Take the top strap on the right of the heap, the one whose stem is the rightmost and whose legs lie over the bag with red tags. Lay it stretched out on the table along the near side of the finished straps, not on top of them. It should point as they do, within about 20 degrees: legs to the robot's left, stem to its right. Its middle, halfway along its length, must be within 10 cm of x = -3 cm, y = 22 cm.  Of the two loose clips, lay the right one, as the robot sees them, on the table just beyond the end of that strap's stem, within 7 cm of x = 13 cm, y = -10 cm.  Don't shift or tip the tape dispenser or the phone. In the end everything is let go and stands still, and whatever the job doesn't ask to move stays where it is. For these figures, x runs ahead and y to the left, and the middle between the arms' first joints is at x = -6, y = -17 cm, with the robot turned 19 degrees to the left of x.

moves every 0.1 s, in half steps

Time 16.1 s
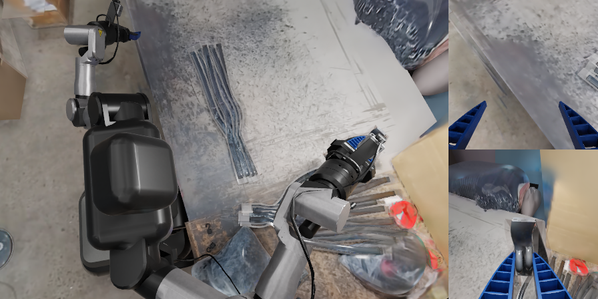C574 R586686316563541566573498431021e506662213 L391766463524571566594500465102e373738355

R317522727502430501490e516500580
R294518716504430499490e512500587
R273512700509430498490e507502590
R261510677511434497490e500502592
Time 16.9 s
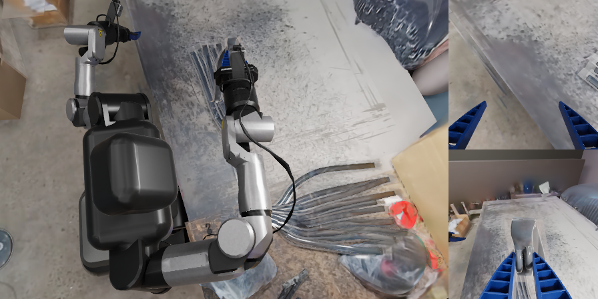C574 R494690385486525596599500515021e505664249 L391766463524571566594500465102e373738355

R295520566511464503490e471512583
R316524551510472503490e468512578
R334528538508476502490e467514569
R357532526506480502490e467516561
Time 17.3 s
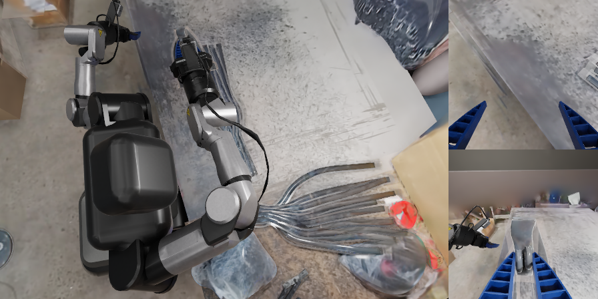C574 R458694395467517593594500534021e499667265 L391766463524571566594500465102e373738355

R378534518504486501490e470516552
R400534512502490501490e472514544
R421532508500492500490e477512535
R444524504e482510524
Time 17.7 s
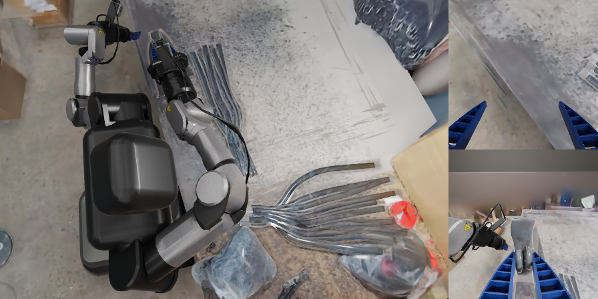C574 R440700397461516591592500539021e494669273 L391766463524571566594500465102e373738355

R468514503e490506514
R485506500e496502505
R496500501
hold
